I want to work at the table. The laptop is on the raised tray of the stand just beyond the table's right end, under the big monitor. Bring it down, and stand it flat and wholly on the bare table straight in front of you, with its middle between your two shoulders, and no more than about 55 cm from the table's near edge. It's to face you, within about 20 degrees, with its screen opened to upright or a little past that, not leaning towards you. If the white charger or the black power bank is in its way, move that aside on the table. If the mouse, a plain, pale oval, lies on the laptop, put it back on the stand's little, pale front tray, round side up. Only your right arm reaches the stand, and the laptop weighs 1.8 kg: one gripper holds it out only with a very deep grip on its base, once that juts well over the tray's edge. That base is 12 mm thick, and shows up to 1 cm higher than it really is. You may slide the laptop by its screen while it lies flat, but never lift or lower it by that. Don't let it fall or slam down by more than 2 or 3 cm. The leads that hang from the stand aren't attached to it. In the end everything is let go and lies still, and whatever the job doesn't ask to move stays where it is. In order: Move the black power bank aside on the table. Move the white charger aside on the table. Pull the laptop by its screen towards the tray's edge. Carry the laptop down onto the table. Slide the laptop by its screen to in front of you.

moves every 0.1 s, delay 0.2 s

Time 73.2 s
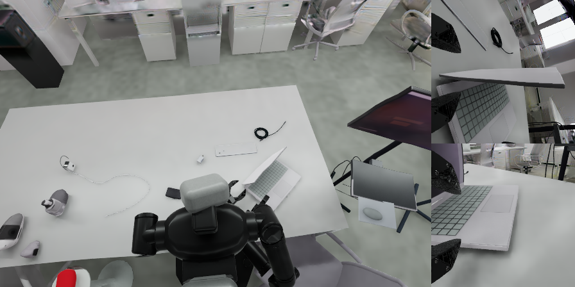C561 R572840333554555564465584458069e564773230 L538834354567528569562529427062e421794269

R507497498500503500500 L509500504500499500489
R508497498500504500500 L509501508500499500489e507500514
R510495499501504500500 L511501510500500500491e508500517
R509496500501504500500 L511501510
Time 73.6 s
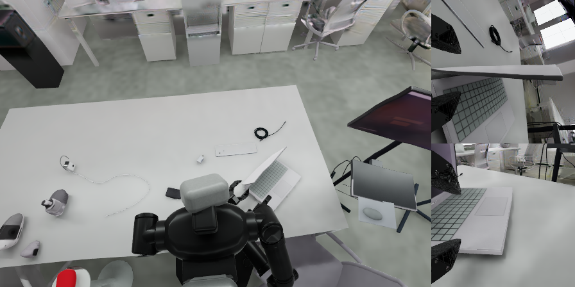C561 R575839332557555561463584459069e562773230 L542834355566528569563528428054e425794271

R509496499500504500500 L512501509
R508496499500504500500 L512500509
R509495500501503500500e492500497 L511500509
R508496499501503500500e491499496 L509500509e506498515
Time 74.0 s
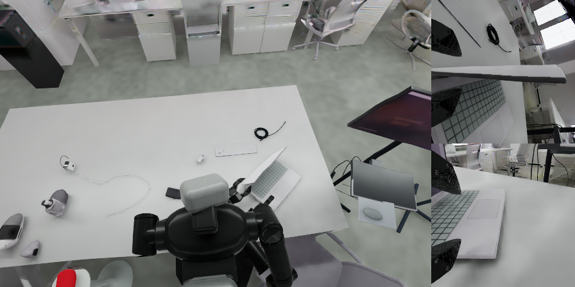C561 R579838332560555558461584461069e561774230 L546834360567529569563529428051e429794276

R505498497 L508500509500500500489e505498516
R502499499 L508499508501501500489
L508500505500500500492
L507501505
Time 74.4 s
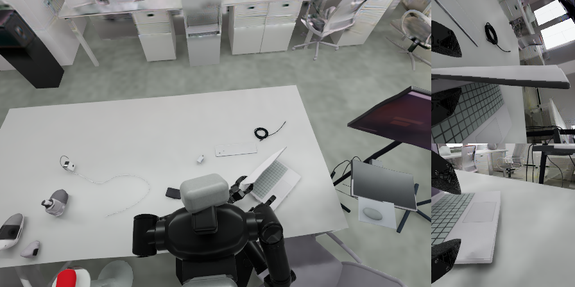C561 R581837332562555557460584463069e559774229 L550834363567528569563529428043e432793281

L506500505e504497512
L505501506e502497514
L505501505
L505500503
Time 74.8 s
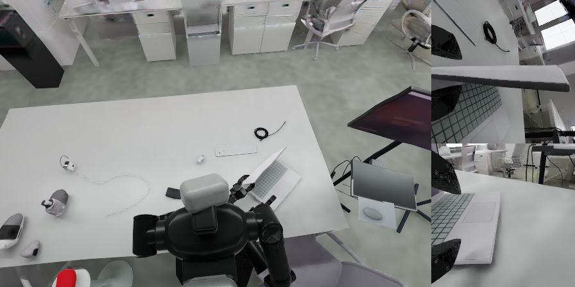C561 R581837332562554557460584463069e559774229 L552834366566529569563529428041e434793284

L504500503
L504500503
L503501503e501497510
L504500503e500497512
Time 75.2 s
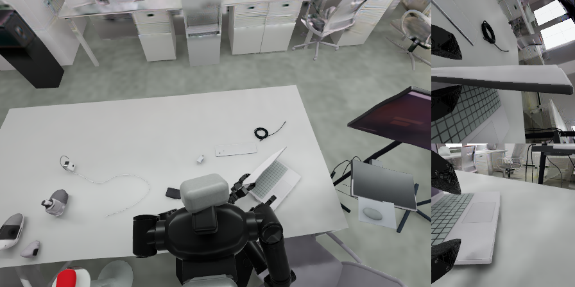C561 R581837332562554557460584463069e559774229 L554834367566529569563529428041e436792287

L503500503
L503500503
L504500503
L504500503
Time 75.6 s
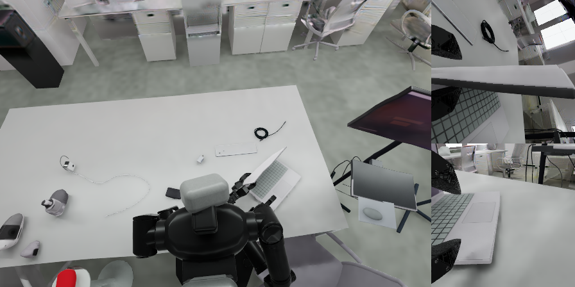C561 R581837332562554557460584463069e559774229 L555834368566529569563529428041e436791289

L504500503
L503500503e501496511
L503500503e500496512
L501500502501501500460
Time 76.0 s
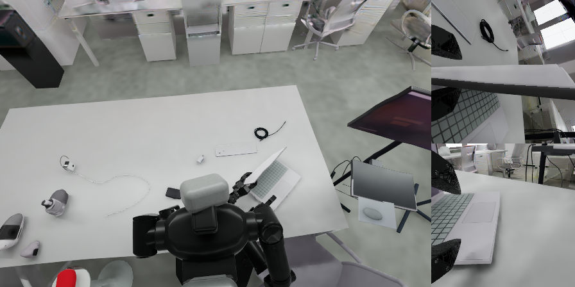C561 R581837332562554557460584463069e559774229 L556834369566529569563528428041e438790291

L500501500500501500460
L500501500500500500469
L499501500500500500489
hold
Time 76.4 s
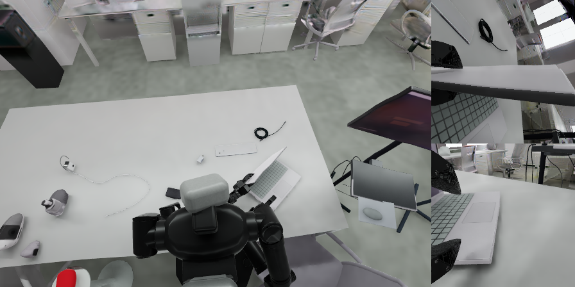C561 R581837332562554557460584463069e559774229 L557833370566528569563529428005e437790293

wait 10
L498501500
L497501500500502500496
L494501501
L491501501500503500496
L489501502500504501496e484497510
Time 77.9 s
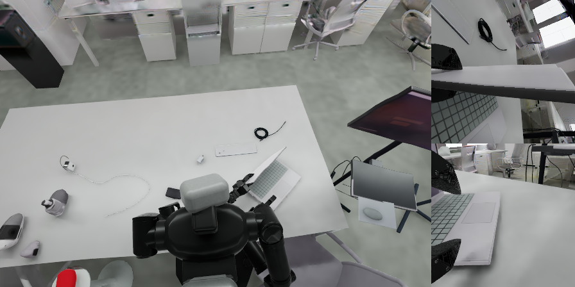C561 R581837332562554557460584463069e559774229 L556833370568528568562528427005e435789294

L487501503500504501496
L487501503500504501496
L487500502500504500496
L487500503501504500496
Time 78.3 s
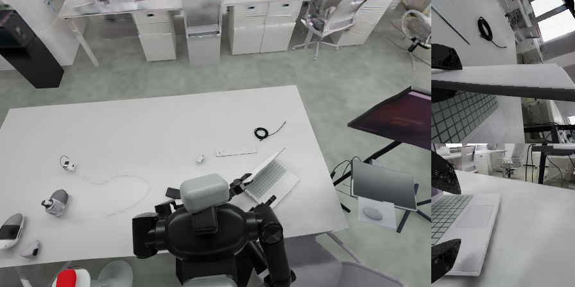C561 R581837332562554557460584463069e559774229 L552834371572529563557528423005e430789296

L488500504501504500496
L488500504500503501496
L487500504500503501496
L487500504501504500496
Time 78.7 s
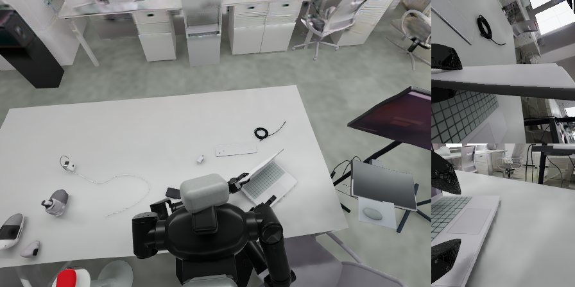C561 R581837332562554557460584463069e559774229 L548834371575529559553528420005e424788298

L486500504501504500496
L486500505500503501496
L486501505500503501496
L486500505501503500496
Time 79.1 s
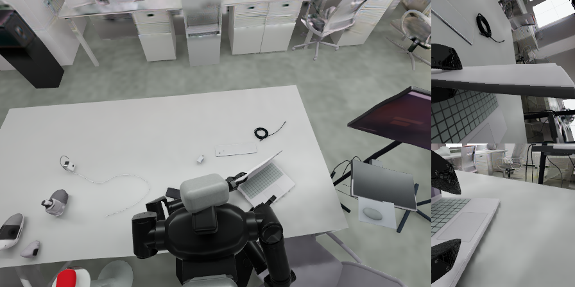C561 R581837332562554557460584463069e559774229 L544833371579529555548528417005e419786299

L486501505501503500495
L486501505500503501496e487493507
L486500505500503501496e487493507
L486500504501504501496
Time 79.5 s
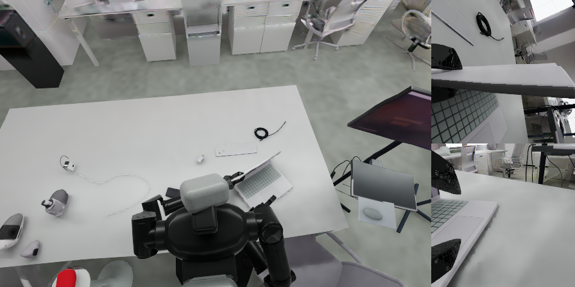C561 R581837332562554557460584463069e559774229 L540833372582528550543527414005e415785300

L486500504501504500496
L486500504501503500496
L487501504500503501495
L487500505499503500496
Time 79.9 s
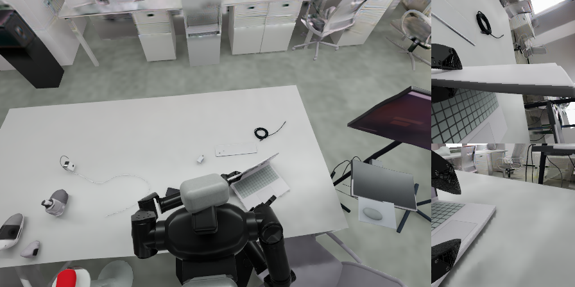C561 R581837332562554557460584463069e559774229 L535833372585528545538528412005e410783302

L486500506499503500495
L486500506499503500495
L486500506498503500496
L486500506498502499496
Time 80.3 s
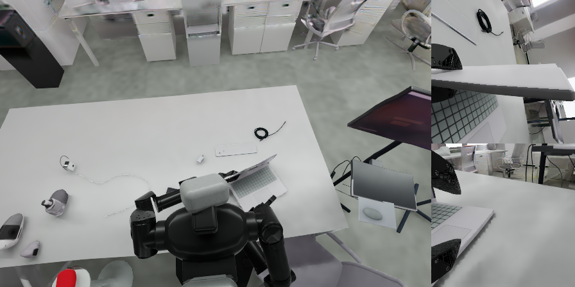C561 R581837332562554557460584463069e559774229 L531833373587529541534526409005e407781303

L486500507498502499496
L486500507498502499496
L485500508498503500496
L485500507498503500496
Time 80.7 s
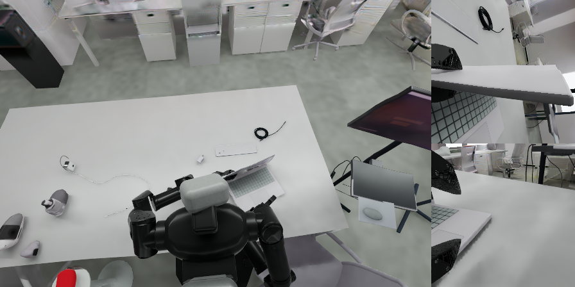C561 R581837332562554557460584463069e559774229 L527833373589528536530522407005e405780303

L485500507498502500496
L486500507498502499496
L485500507498502499496
L485500507498502500496
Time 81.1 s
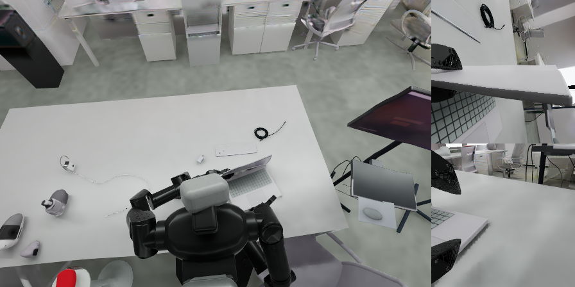C561 R581837332562554557460584463069e559774229 L522833374591528530526518405005e403778304

L485500507498502500496
L486500507498502500496
L486500507498502500496
L485500507498503500496
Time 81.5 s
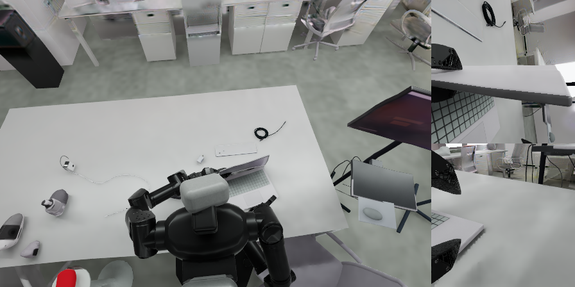C561 R581837332562554557460584463069e559774229 L518833375593528525522514404005e402777305

L484500507498503500496
L485501507498502500496e499500499
L485501507497502500496e499501498
L485501507497501499496
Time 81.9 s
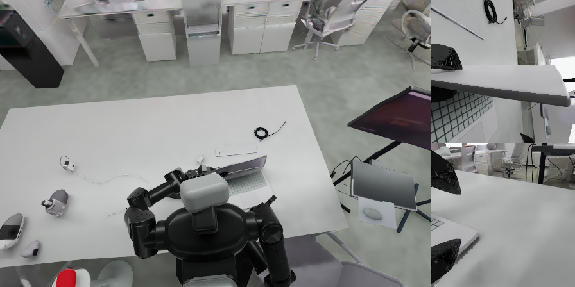C561 R581837332562554557460584463069e559774229 L514833376594528519517510402005e401776306

L486501507497501500496
L486501507497502500495
L485501507498502500495
L485501506498502500495
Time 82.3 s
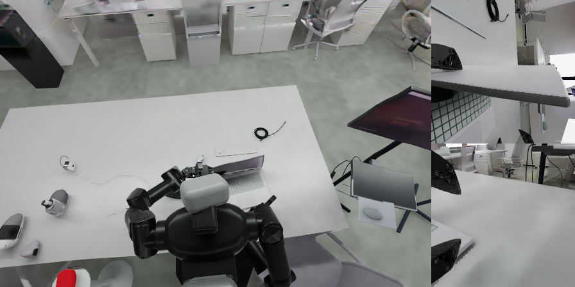C561 R581837332562554557460584463069e559774229 L510833377595527515514505401005e401776306

L485501506498502500495
L485501506498502500495
L485501506497502500495
L485501506497502501495
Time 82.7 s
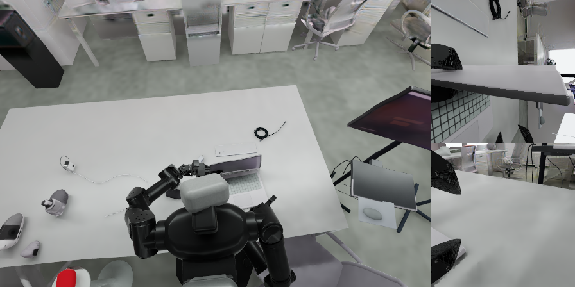C561 R581837332562554557460584463069e559774229 L505833377596526510510502401005e401776307

L485501506497502501495
L486501505497502500495
L486501505498502500495
L486501505498502500495
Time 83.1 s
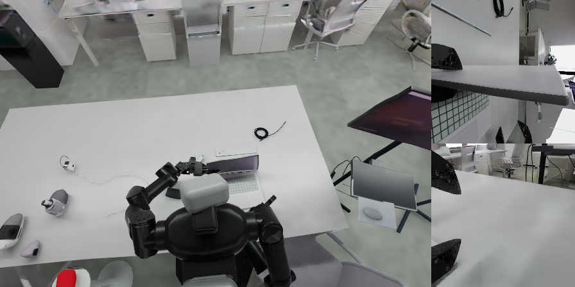C561 R581837332562554557460584463069e559774229 L500833378596526505506497400005e401775309

L485501505497502501495
L485501505497502501495
L485501505497502500495
L486501505497502500495
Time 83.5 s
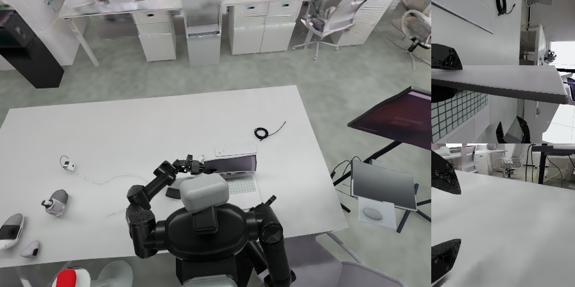C561 R581837332562554557460584463069e559774229 L496833379597526501503493400005e403774310

L486501505498502501495
L485501504498502501495
L485501504497502500495
L485501504497502500495
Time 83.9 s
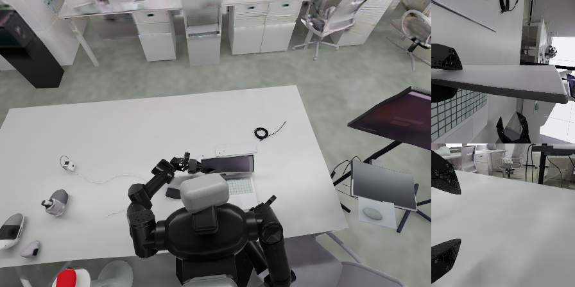C561 R581837332562554557460584463069e559774229 L492833379597526496499489401005e404773312

L500500500500500500496
L500500500500500500495
L501499498
L501499498
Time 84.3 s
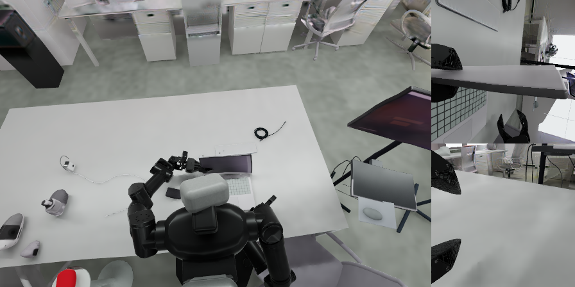C561 R581837332562554557460584463069e559774229 L490833380597525495498488401005e405773313

L501499498
L501499498
L500499498
L498499498
L496499499499502500496
L494499499498502500496
L492499501498502500495
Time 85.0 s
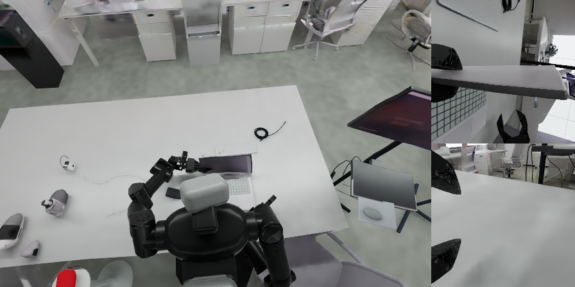C561 R581837332562554557460584463069e559774229 L489833380597525494497487401005e405773313

L491500502498502500495
L490500503498502500495
L490500503
L489500503498501500495
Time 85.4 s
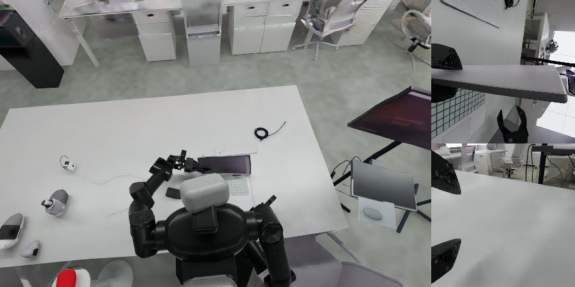C561 R581837332562554557460584463069e559774229 L487833379597524490494483402006e407772315

L489500503
L488500503498501501495
L488500503
L488500503499501500495
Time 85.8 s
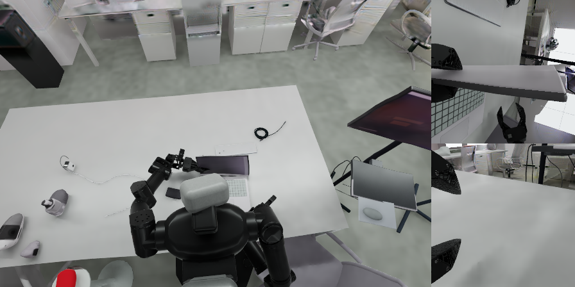C561 R581837332562554557460584463069e559774229 L484833379596524488492481402005e409772316

L490500502
L492500502
L491500502500501501495
L488500502
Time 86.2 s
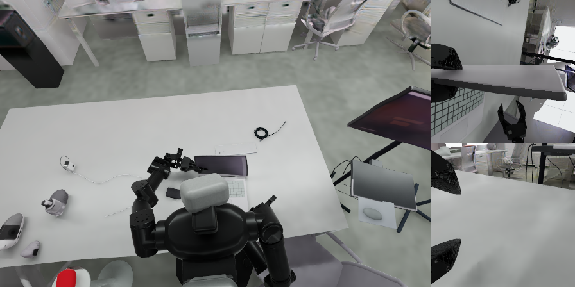C561 R581837332562554557460584463069e559774229 L481833379596523486491480403005e411771318

L491500502
L495499501
L496499501
L496499501
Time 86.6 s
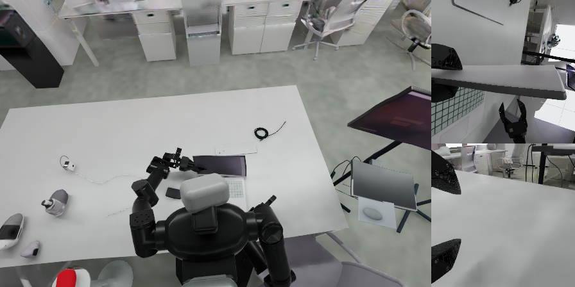C561 R581837332562554557460584463069e559774229 L479833379596524485490479403005e411771318

L498499502
L498499502
L498499502
L498499502
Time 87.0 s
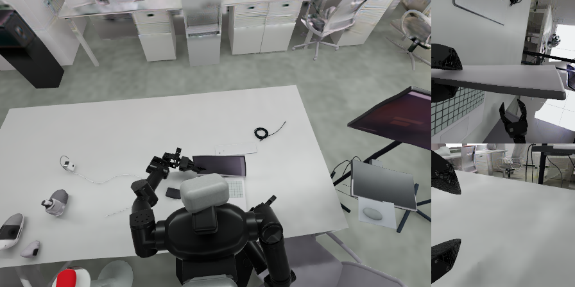C561 R581837332562554557460584463069e559774229 L479833379596524485490479403005e411771318

L498499502
L498499501501500500540
L498499502501500500540
L498500502501500500539
L500500502500500500520
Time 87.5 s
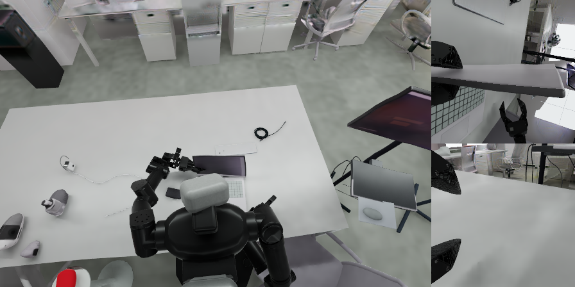C561 R581837332562554557460584463069e559774229 L478833379596524485490480403030e411771318

L501500501500500500508
hold
hold
hold
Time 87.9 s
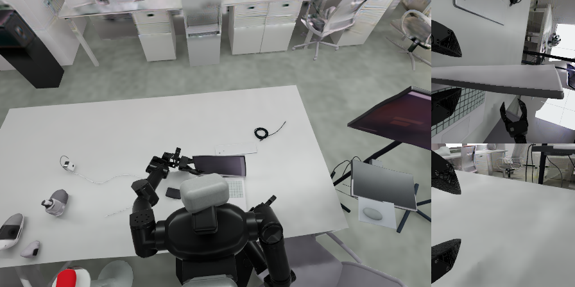C561 R581837332562554557460584463069e559774229 L478833380596524485489480403049e411771319

hold
L486495500500500500507
L472490501500500500507
L470492502500499500506
L471491502500499500509
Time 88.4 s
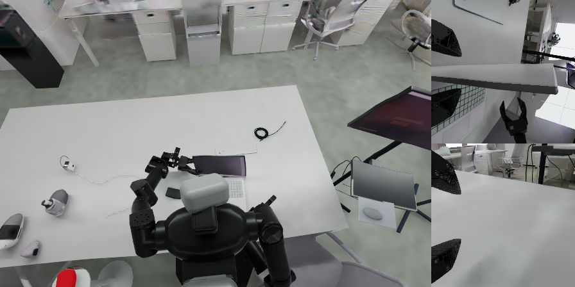C561 R581837332562554557460584463069e559774229 L473831380596524484489480403054e409770318

L472490501500500500508
L472492502500500500505
L485495502
L488496502500499500507
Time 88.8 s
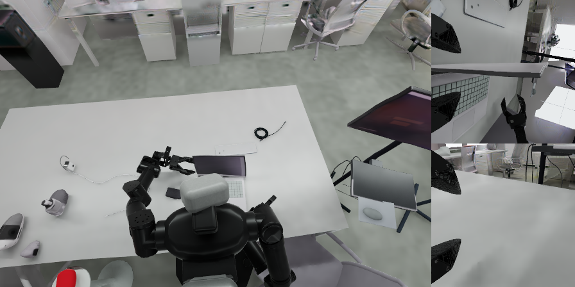C561 R581837332562554557460584463069e559774229 L462827379596524484489480403063e402768317

L486495501500500500507
L485496501500500501506
L489496502
L491497501
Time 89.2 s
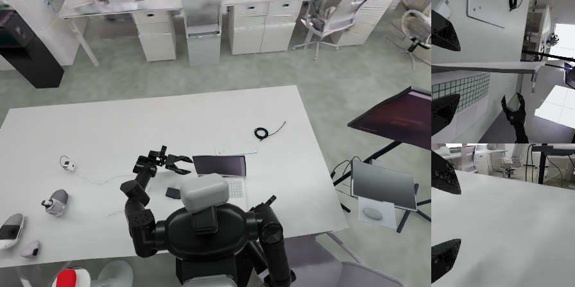C561 R581837332562554557460584463069e559774229 L457826380596524485489480403069e401767317

L492497500
L492497501
L491497501
L492497501
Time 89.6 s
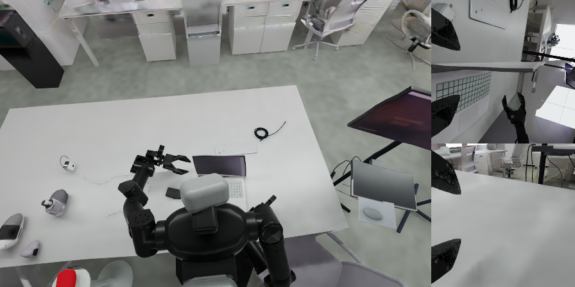C561 R581837332562554557460584463069e559774229 L454825380596524484489480403070e399766317

L494499501
L497499501
hold
hold
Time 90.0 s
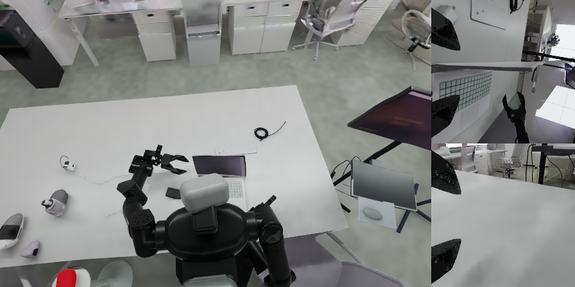C561 R581837332562554557460584463069e559774229 L452824380596524485489480403070e399766317

hold
hold
hold
hold
